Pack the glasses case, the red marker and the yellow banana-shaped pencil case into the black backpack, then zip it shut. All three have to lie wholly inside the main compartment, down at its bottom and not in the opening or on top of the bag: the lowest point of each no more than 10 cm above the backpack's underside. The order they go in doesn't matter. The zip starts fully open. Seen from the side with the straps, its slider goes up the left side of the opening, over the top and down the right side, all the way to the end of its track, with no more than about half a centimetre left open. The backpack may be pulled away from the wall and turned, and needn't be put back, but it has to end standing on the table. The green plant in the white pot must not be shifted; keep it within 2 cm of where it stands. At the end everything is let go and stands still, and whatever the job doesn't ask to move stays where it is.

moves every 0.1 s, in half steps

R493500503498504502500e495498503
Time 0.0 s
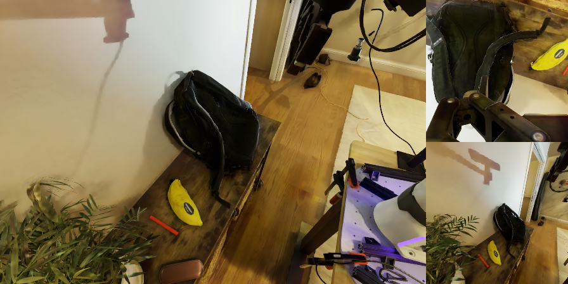C549 R545552351485597521472516405087e663487285

R472504507492512509500e479490512
R439508519485528517500e456482527
R404514535475546526500e427472545
R371522560466562532500e395464564
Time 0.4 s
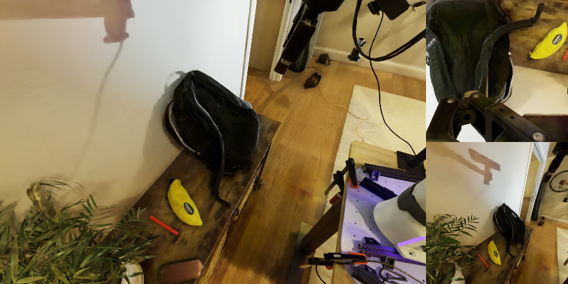C549 R538553352479596516458506409087e658485288

R346532585457578537500e365464581
R333544614452592538500e343470593
R330558641450606538500e329482603
R337570665453614536500e320498605
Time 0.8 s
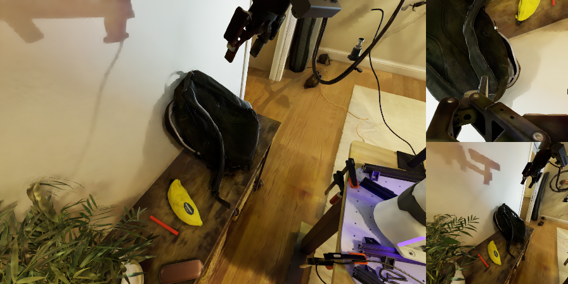C549 R517559367464593507424475440087e640481299

R353582682455616534500e320514603
R372590688457616533500e327530598
R396594690464612530500e341542593
R422592683469602527500e359550582
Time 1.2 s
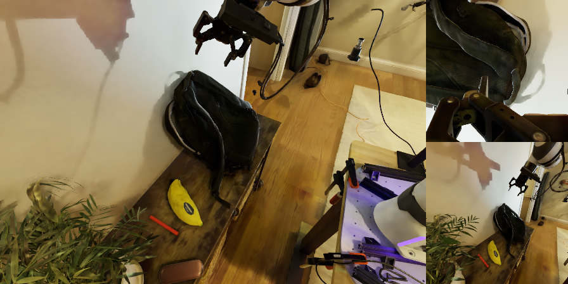C549 R500574393454588512411454497087e617484313

R444580662477590524500e380552567
R458562629484572519500e405546552
R466536587489550514500e435536533
R473512548494530509500e462522517
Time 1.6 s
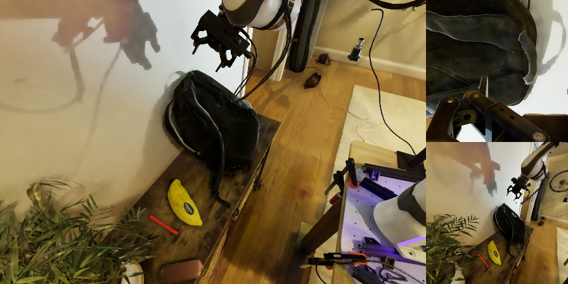C549 R496585412453586520420449531087e604490321

R480494523497516508500
R484486509499508506500
R489486506499506506500
R491490504499504504500
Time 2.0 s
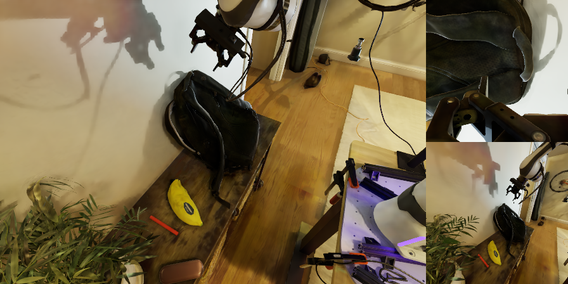C549 R495585414453585521422448534087e602491322

R493492503
R495494503
R498496502
hold
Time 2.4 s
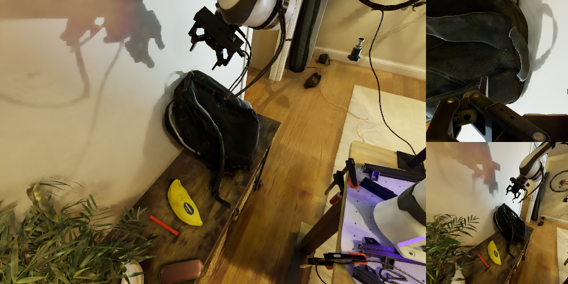C549 R494584414452585522423447535087e602491322

hold
hold
hold
R486522508500500500460
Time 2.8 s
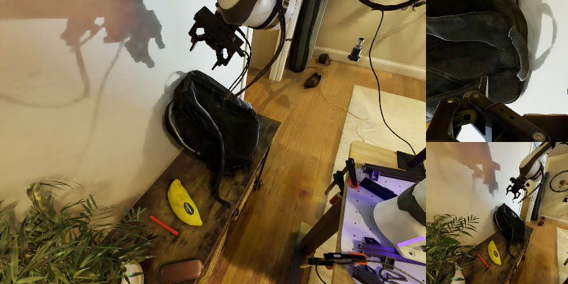C549 R494584414452585522423447535086e601491322

R471542513500500500460
R458562521500500500460
R449572525502498498464
R458556521502498498474
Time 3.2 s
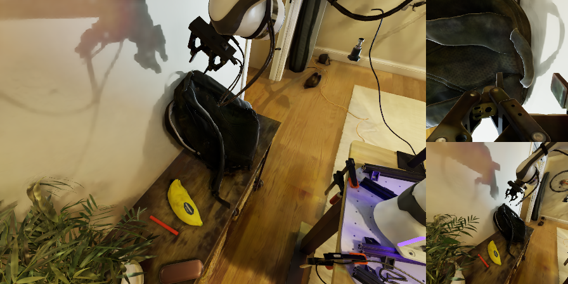C549 R490592416453585522423448538052e596495324

R460548521502496500483
R462540517502496500492
R467534516
R473524513
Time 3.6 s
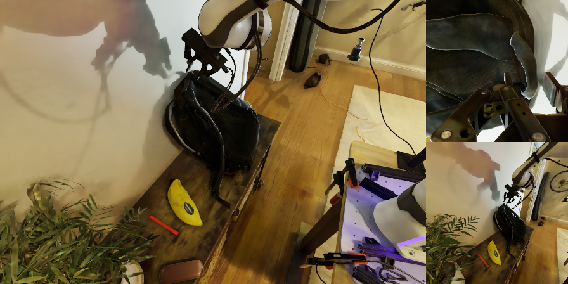C549 R485598418453585523423448538040e590500327

R477522512
R482520511
R484518509502494502500
R488512508502494502500
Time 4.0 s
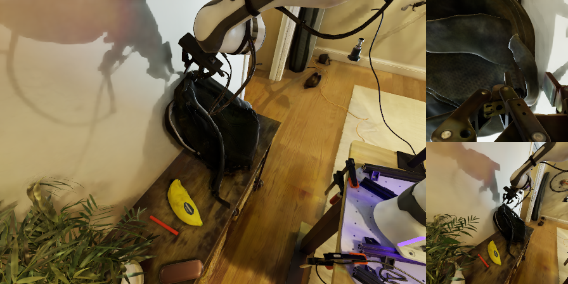C549 R483601419453585523423448538040e587502328

R488512508500494502500
R490512508
R490514508
R488516508
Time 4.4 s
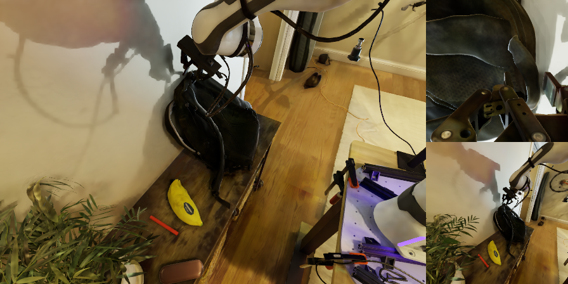C549 R482603420453585523424448538040e586504329

R491514506
R493508505
R495504505
R497500504
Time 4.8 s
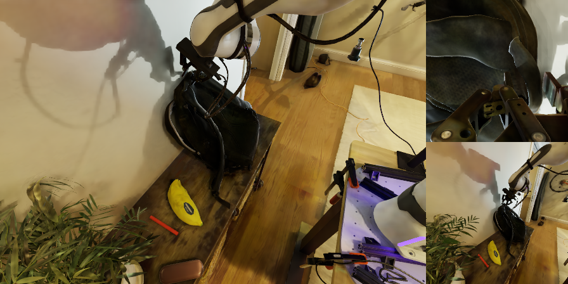C549 R481605420453585523423448538040e585505329

hold
hold
R502500502502496502460
R502500502502498500460
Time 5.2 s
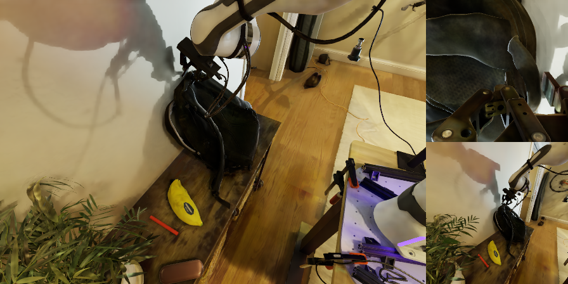C549 R481605421452585522423447536032e586505330

R500500500500498500462
R501500496500500500472
R501500496500500500478
R501500496498500500478
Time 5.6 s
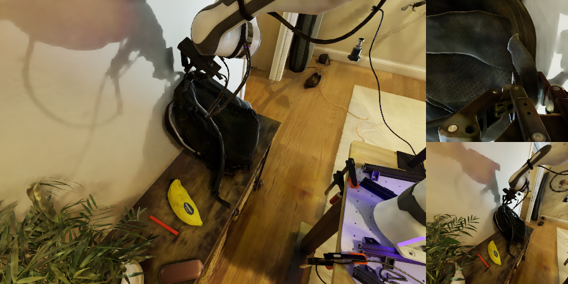C549 R481605421452585522423447535021e586505331

R501500496498502500478
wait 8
R519500475498490500490
R535500454498480500490
R553500434498470500490
R570500419500464500490
R585500414500460498490
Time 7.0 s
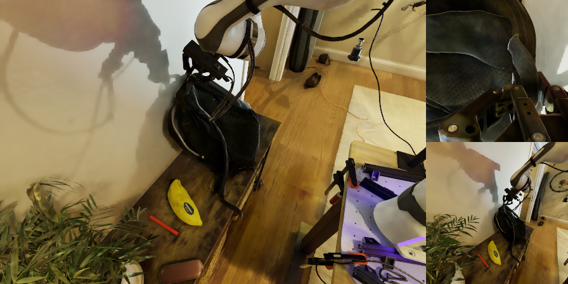C549 R483605414448584516420446527021e590502330

R595500414501460496490
R599498415501460496490
R601498417501460496490
R599496417500458498490
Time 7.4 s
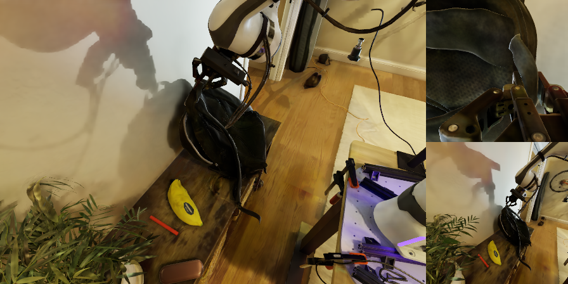C549 R492605403447584508417446512020e597495327

R598496418500458498490
R598494420500458498490
R596494422500458498490
R578492443500470500490
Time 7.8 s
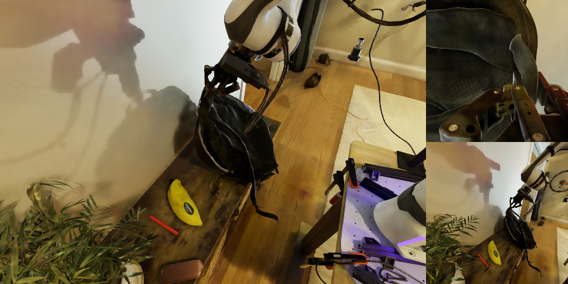C549 R501606392447585497415447497019e604490324

R573492448502472500490
R566490453502474500490
R563490455502474500490
R552490469502480502490
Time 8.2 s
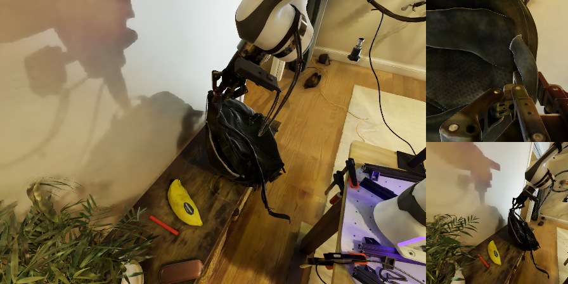C549 R507606385448585492416448488019e609488321

R549490475502482502490
R547490478502484502490
R544490482502484502490
R544490484502486502490
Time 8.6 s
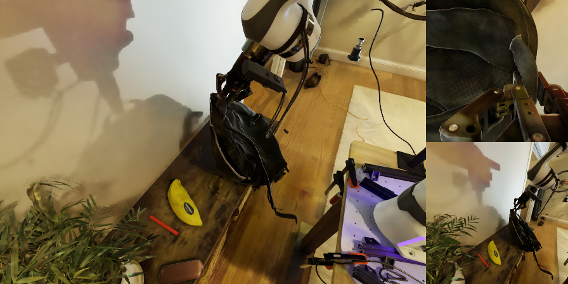C549 R510606381449585488416448483019e611487319

R541490485502488502490
R541490487502488502490
R539490487502488502490
R539490489502488502490
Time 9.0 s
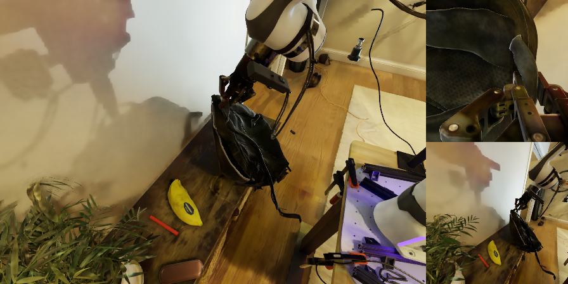C549 R512606379450585486417448480019e612486318

R534490494502492502490
R531490500502494502490
R528490503502494502490
R526490505
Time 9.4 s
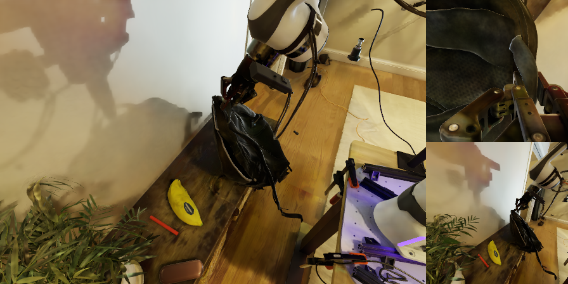C549 R513606378450585486417448478019e613485317

R526490505
R524490504
R521492506
R515492507
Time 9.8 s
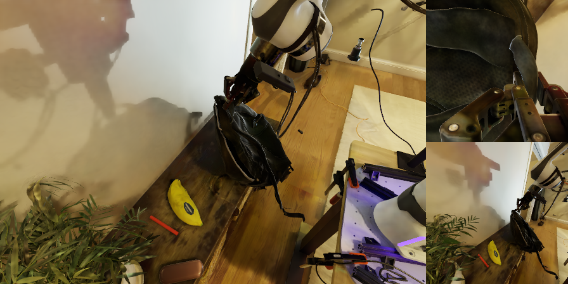C549 R516605378450585485418448477019e614485316

R507494505
R500492502
R496492501
R493492503
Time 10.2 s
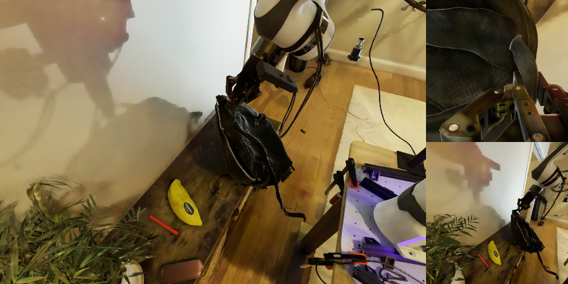C549 R517605378450585485418448476018e615485316

R493494503502500502521
R493494503500500502521
R493494503500500502521
R496498501500500500514
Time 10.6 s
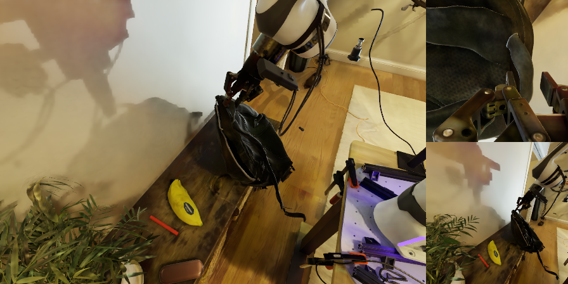C549 R517603379449585486419447476037e616484315

R496508497498500500505
R496514497
R498516498
R498516500
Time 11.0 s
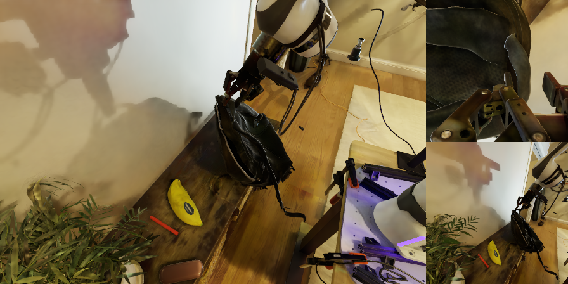C549 R517603378448584485419446477039e616484315

R498514500
R498510502
R495504503
R495498503
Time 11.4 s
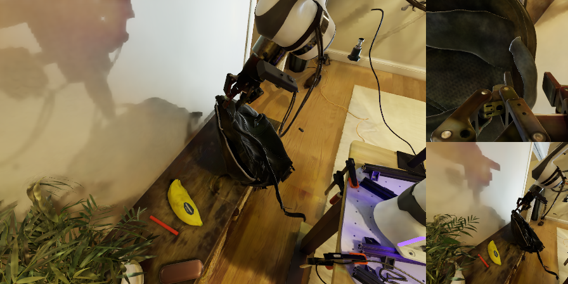C549 R517605378449585484418447477039e615485316

R493496503
R495496503
R507472505
R521450508
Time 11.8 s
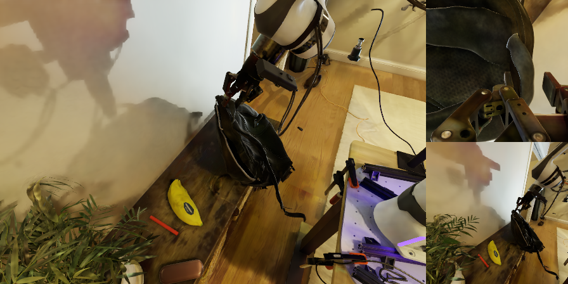C549 R516604379449584485419446477039e616484316

R533428508
R546410504
R539428497
R532452492
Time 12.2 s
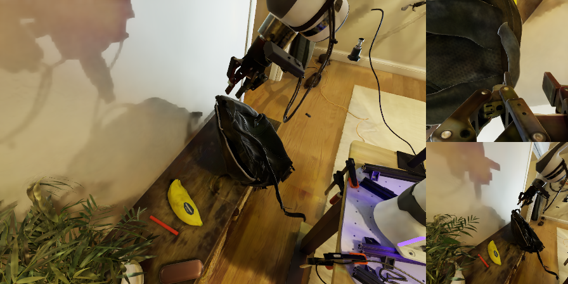C549 R519593382447583485420445475039e620483313

R527480489
R525498488499502494500
R525504488499502492500
R520502489499502494500
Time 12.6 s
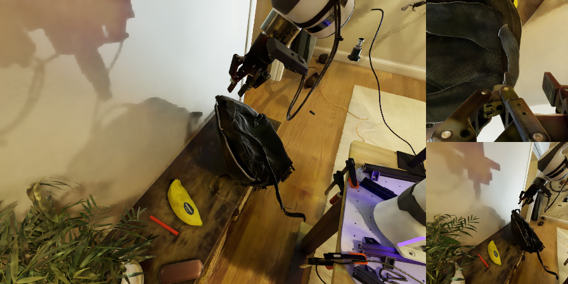C549 R521593381448584485419446476039e622482311

R514496492
R507492495
R501494496
hold
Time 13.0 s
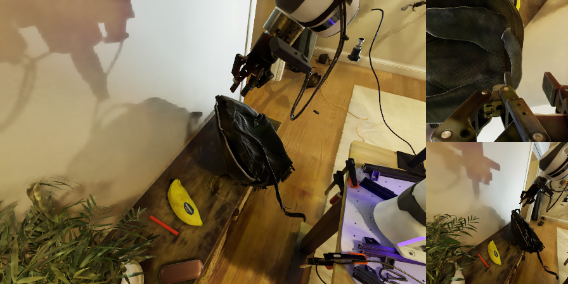C549 R522592380449585485418447477039e623482310

hold
R498502502
R497504504
R499502504
R497502504
R497502504
R497502504
R497502504
R497502504
R497502504
R497502504
R497502504
R497502504
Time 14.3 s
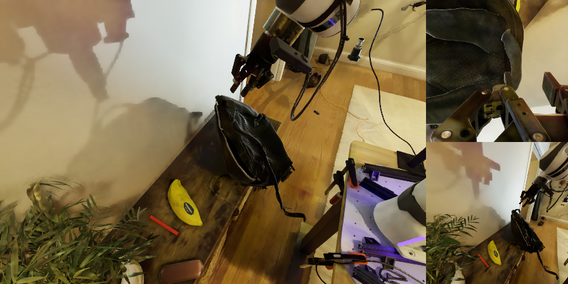C549 R522592380449585485418447477039e623482310

R497500504
R497500504
R497498504
hold
R500500500e500500500
R503504494501500496500e500500498
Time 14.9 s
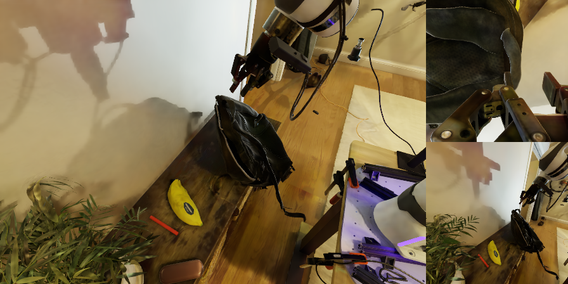C549 R522592380449585485418447476039e623482310

R508510489501502492500e503500496
R512518480501504486500e503498492
R516522470501506482500e506498489
R518528459504506478500e511496486
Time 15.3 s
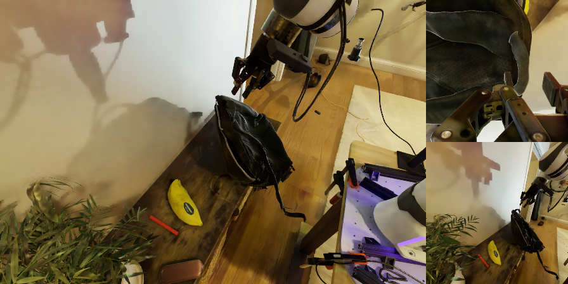C549 R524594379456588486415453476039e623482310

R523530451507508475500e514496480
R526530450511510474500e518494477
R530528449513512474500e525494474
R530524447517512477500e532494471
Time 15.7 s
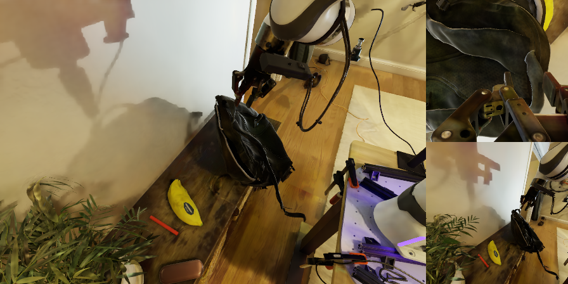C549 R526600373470595491408468477039e623482309

R531520445520512479500e536492468
R531516443522512482500e540492469
R527512440523512484500e542492469
R523510439525512488500e546494472
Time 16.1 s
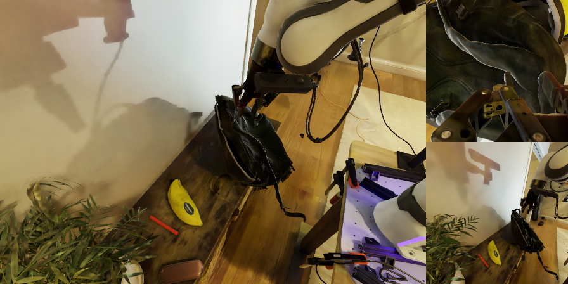C549 R529603367482598502404483478039e625481306

R519508439525510495500e548494472
R516508436527508499500e547494476
R513506431524506502500e549496478
R511506427523506506500e548496480
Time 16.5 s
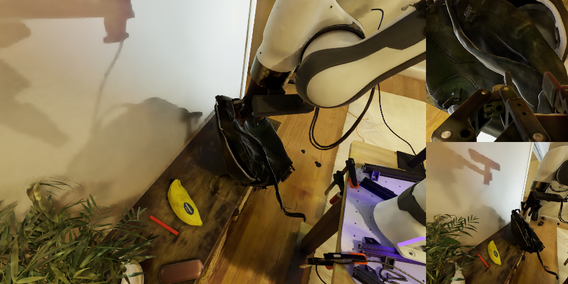C549 R530606359488598517403491480039e628481304

R508504426521504510500e550496483
R508504424516502513500e548498484
R508504426514500515500e547498488
R507502428510498514500e547498490
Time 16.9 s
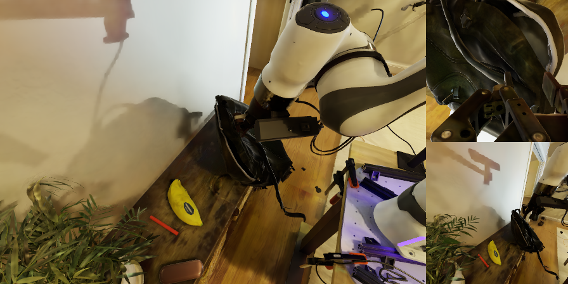C549 R530607351485595527403491479039e631481302

R509502430508498514500e544498494
R508502434506498513500e542500493
R509502441504498513500e538500495
R509500451500498512500e535500496
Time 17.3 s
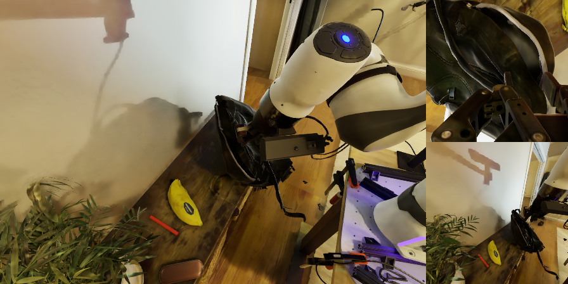C549 R529608344481593532403488477039e633481302

R509498461498498510500e533500498
R509498471496500509500e529500499
R510496477497500508500
R510498479497500508500
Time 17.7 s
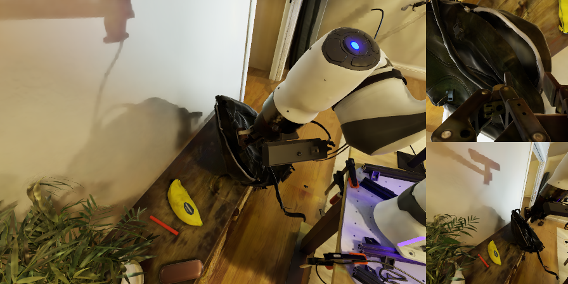C549 R530608342480592533404487477039e634480302

R508498479497500506500
R508498479497498506500
R507496483
R506496489
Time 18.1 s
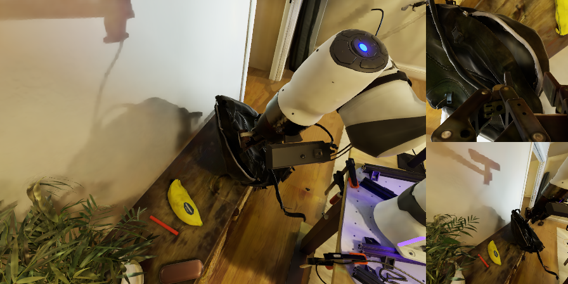C549 R530608340478592531404485476039e636480301

R505496495
hold
hold
hold
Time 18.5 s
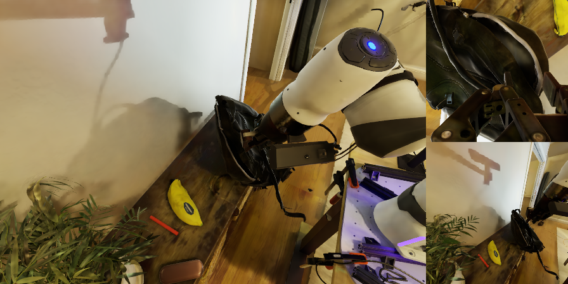C549 R531607339477592531404484476039e638481301

R498504502
R498504502
R498504502
R498504502
R498504502
R498504502
R498502502
R496502501
R495500503
R495500503
